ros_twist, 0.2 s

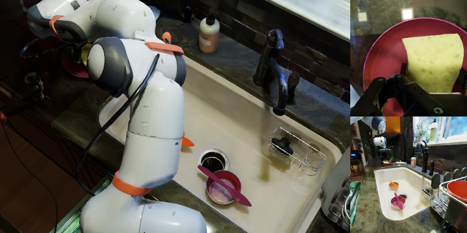R 338 586 30, 6 -22 -97, -100 0 -6, 69. Camera -112 -182 1098, 38 32 -87, 65 -76 0

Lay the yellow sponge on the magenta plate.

twist: {linear: {x: -0.004, y: -0.002, z: 0.003}, angular: {x: -0.01, y: -0.01, z: 0.00}}
gripper: {position: 0.029}
